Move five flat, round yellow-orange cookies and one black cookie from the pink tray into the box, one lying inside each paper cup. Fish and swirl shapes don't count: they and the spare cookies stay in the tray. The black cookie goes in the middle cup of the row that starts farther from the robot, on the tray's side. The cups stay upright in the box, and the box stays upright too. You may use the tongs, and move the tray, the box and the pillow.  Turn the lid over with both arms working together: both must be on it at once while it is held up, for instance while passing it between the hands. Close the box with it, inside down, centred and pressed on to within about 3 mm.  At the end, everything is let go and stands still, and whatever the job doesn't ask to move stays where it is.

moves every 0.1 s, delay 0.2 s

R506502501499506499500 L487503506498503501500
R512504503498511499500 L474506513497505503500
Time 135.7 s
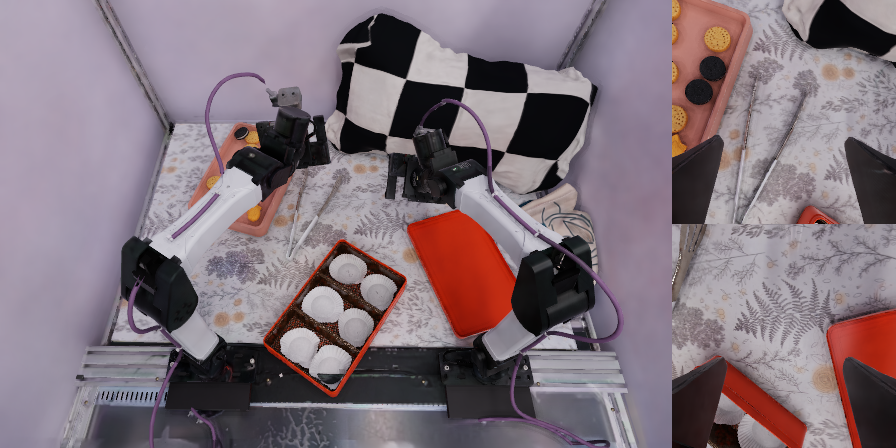C560 R537704392480577560597523504089 L478678407509551585599485499088

R517505504497516498500 L463509518496507504500
R522507506496520498500 L458511520495508506500
R525507507496522497500 L462513519495511506500
R525504508496523497500 L466513518494513506500
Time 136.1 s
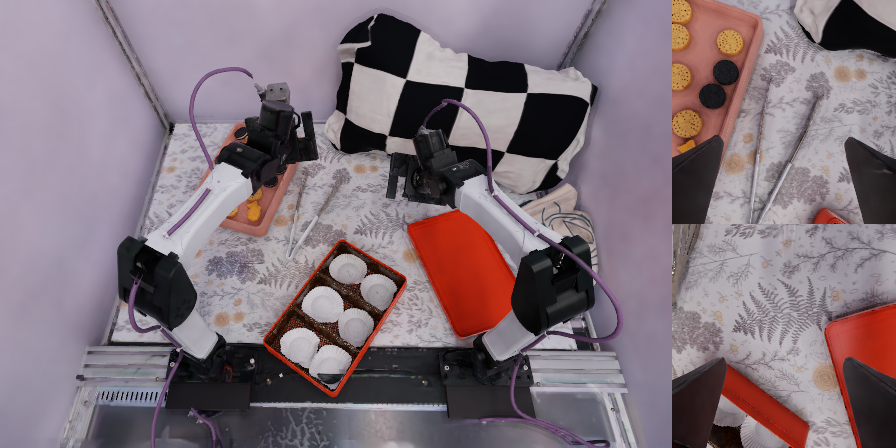C560 R539705392483579560597523497089 L470679410509554584599486498088

R525501509497523497500 L466511518495514506500
R525499510498524497500 L466506519495514506500
R526500509498524497500 L468499520497514505500
R527502508497524496500 L468495522498514505500
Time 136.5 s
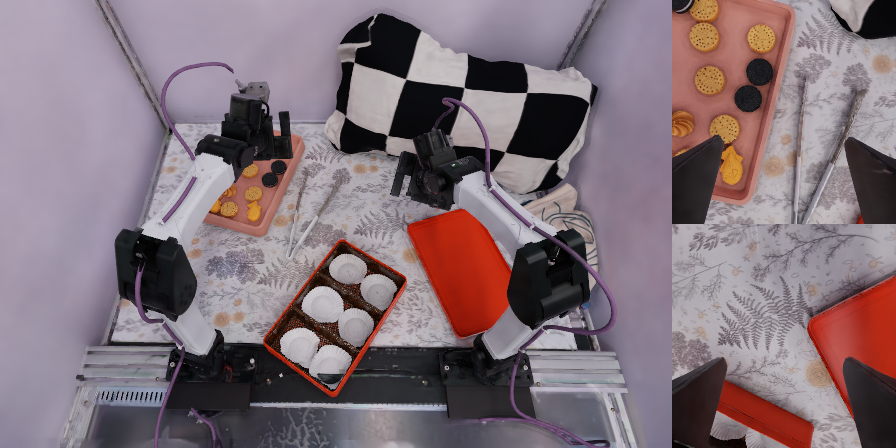C560 R545708394497582557595520476089 L454687417512562578599492491088

R527502508497524496500 L467497520498514505500
R527501507497524496500 L466499519497514505500
R530502507497526496500 L466500518497514505500
R533503507496529495500 L467500518497514504500
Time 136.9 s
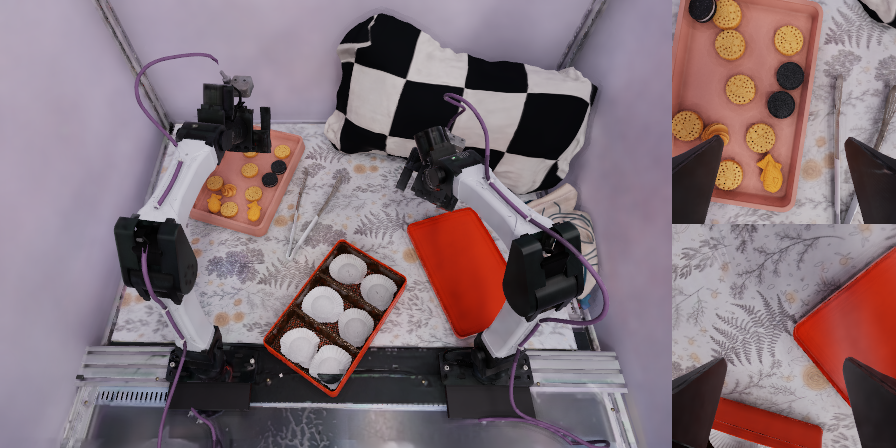C560 R550709395508584553590517460089 L444688423516565574599495484088

R535504507496531494500 L474498514498512504500
R537505506495532494500 L481497510498511503500
R538505504494533494500 L490495505499509502500
R538505503494533494500 L495493503500507501500
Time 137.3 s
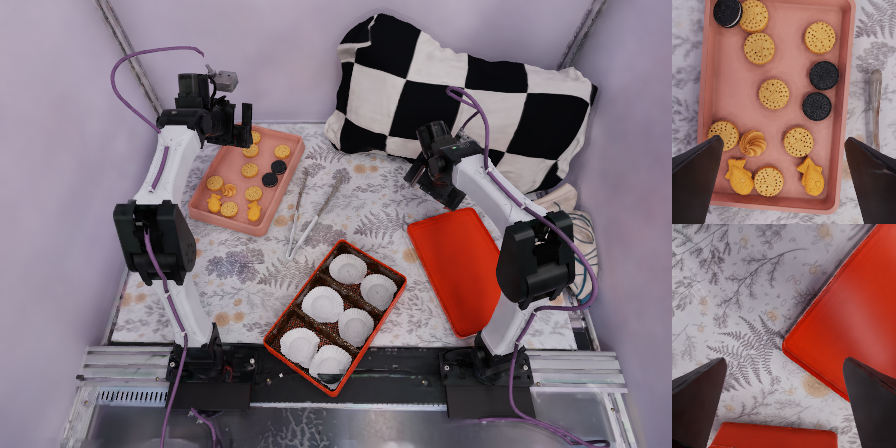C560 R556711398521587546578513439089 L433691429519569570597498476088

R530502500496525494500 L498492502501505500500
R528502498496523493500 L499491502502504500500
R526501497496521493500 L499490503502503500500
R526500500496521494500 L499490503502502499500
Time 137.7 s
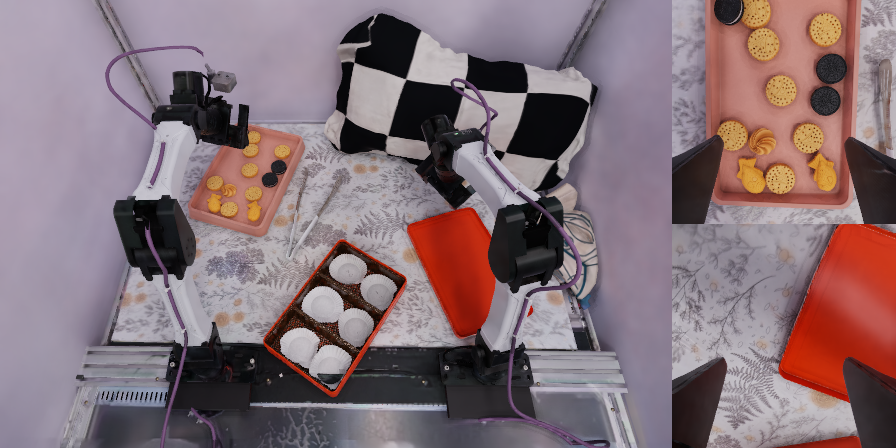C560 R564714400533588533560508420089 L431692429521571567596499471088

R524500498497516494500 L499490503
R522500496496515494500 L499490503
R520499495497513494500 L498491503
R519498498497513494500 L499494502
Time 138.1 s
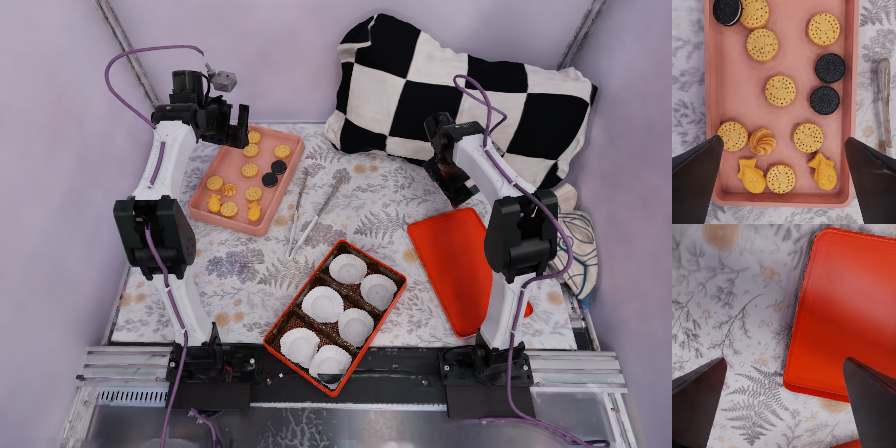C560 R568715401538589526547505412089 L431691429522571567595499470088

R519499497497511494500
R519499497497511494500
R518499497497510494500 L501502499
R517498496497509494500
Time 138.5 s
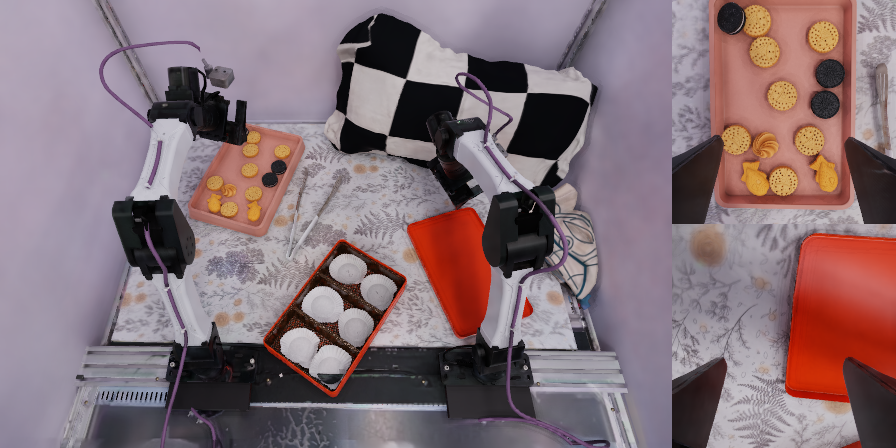C560 R570716402541589520538503408089 L430689430523569568595499469088

R516498496497508494500
R514497495498506494500
R513496496498504494500
R512496496499503494500
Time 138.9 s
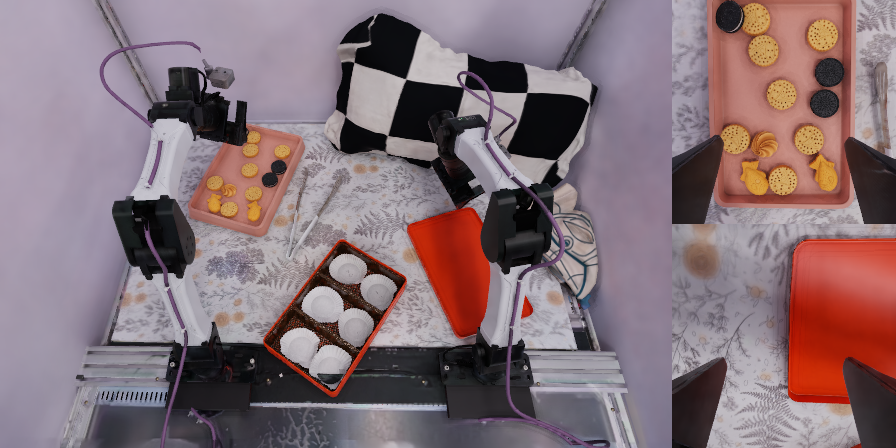C560 R572717402542589516532502405089 L431690430523569568595499469088

R511496496499503494500
R511496497499503494500
R510496497499502495500
R507497498499501496500
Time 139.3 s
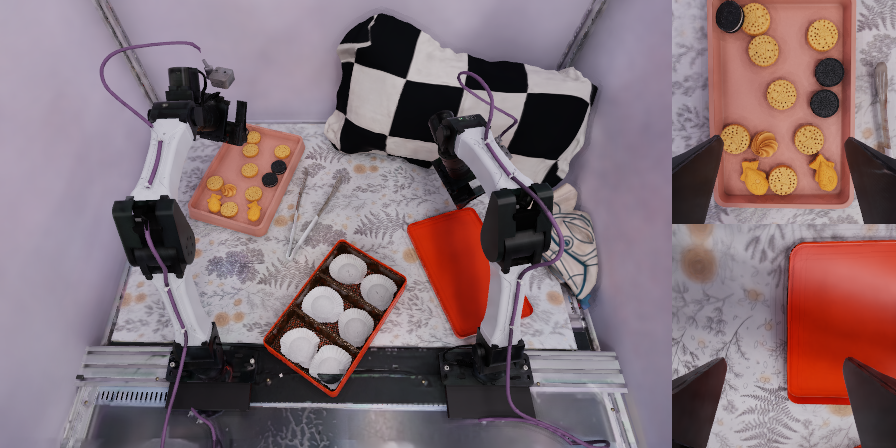C560 R573717402544589515531501405089 L431690430523569568595499469088

R505499498
hold
hold
hold
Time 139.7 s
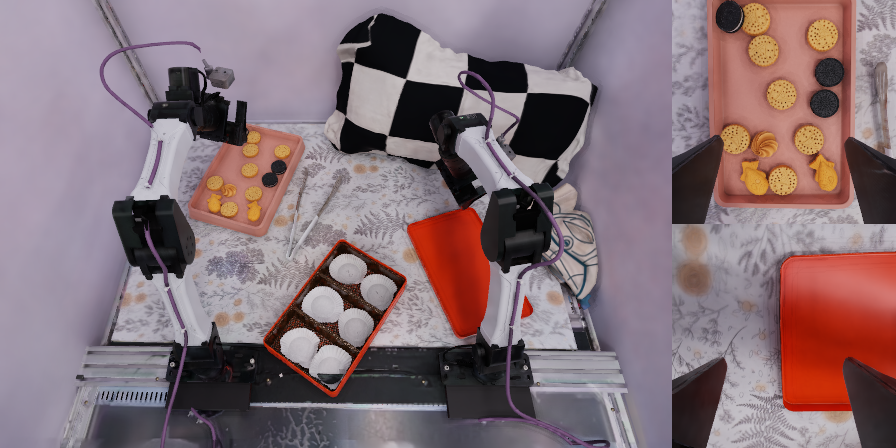C560 R575716401548587514529499404089 L431690430523569568595499469088

R498501501
R498501501
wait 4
L503514495495502503493
L506528490489503505493
L507536487486504506494
L510549482481505507491
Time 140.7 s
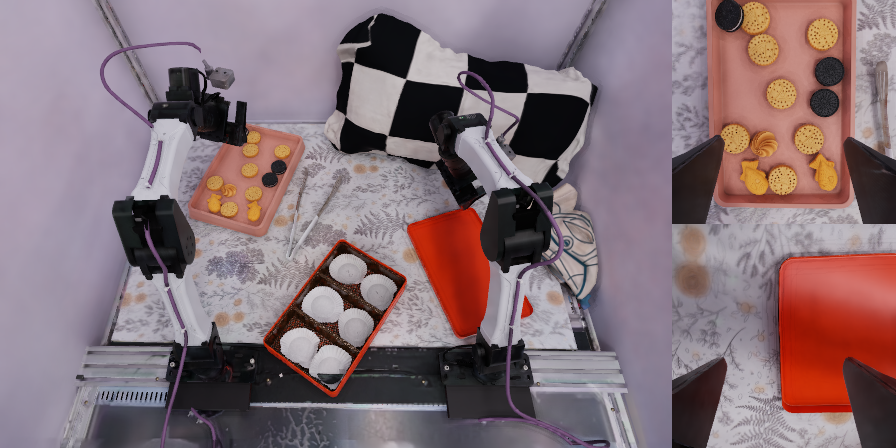C560 R575716401548587513529498404089 L430690430523570568595499469085

L511555480479505508491
L509552479480505508494
L509551478479505509492
L508552477479505509492
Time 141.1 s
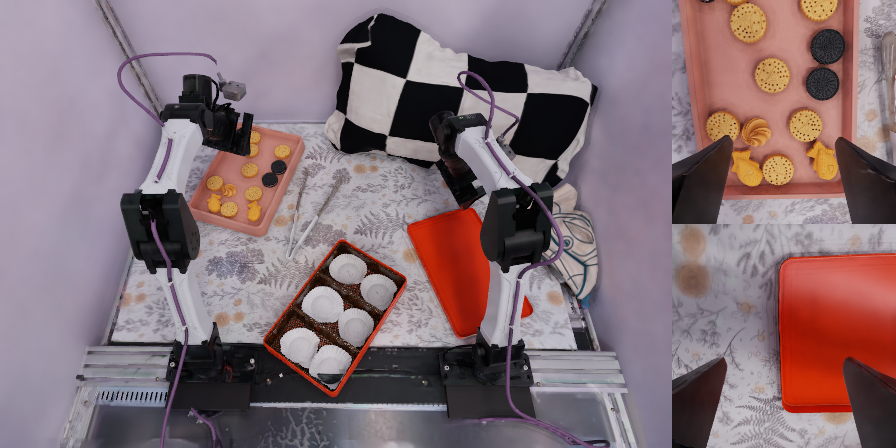C560 R575716401548587513529498404089 L433701427522579557594499465074

L508550477479505509494
L505536482484504507500
L502529485489503506500
L500522490492502504500
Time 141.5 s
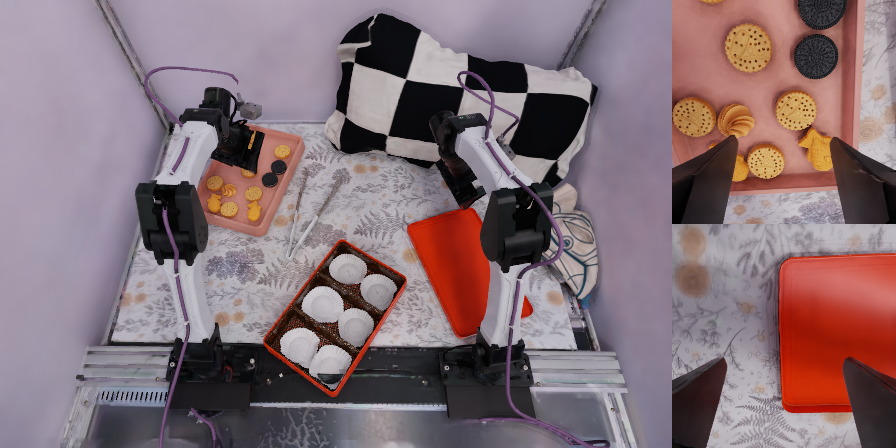C560 R575716401548587513529498404089 L436715422519589541592499461067

L500523491494502504500
L502525492494502503500
L502524492494502503500
L503521495495502503500
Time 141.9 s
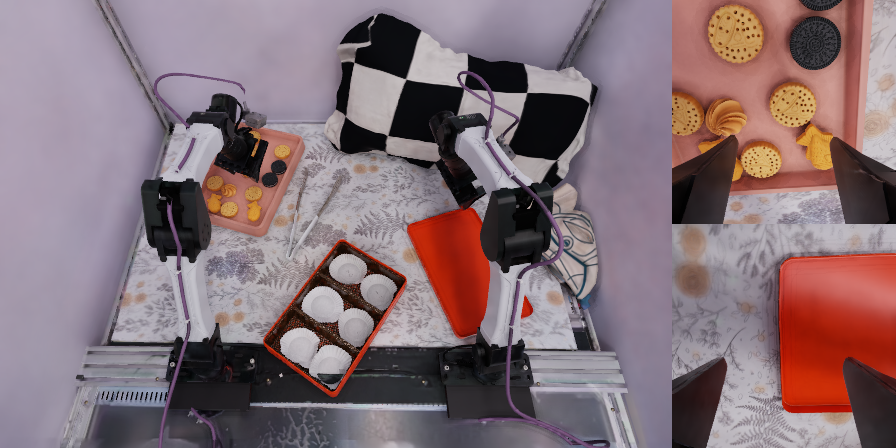C560 R575716401548587513529498404089 L436720420517592536592499460067

L502518496496502503500
L502518496496502503500
L502520495495501502500
L502518495495501502500
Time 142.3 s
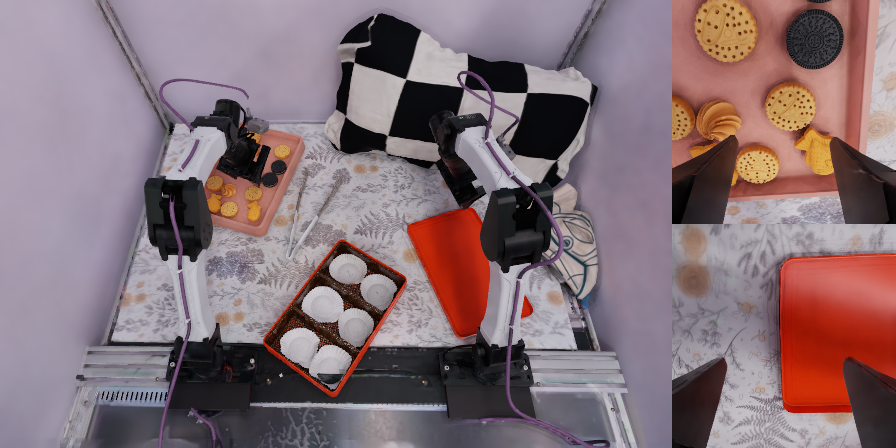C560 R575716401548587514529499404089 L437723419516593534592499460067

L502517494495501502500
L502516494495501502500
L502514494496501502500
L502513495496501502500
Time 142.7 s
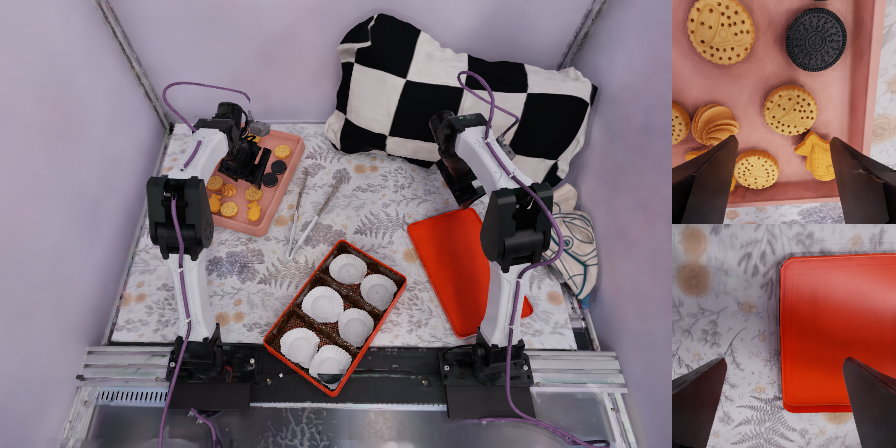C560 R575716401548587514529499404089 L437726419516593533592499460067

L502512495496501502500
L502510495496501502500
L502510495496501502500
L501509495496501502500
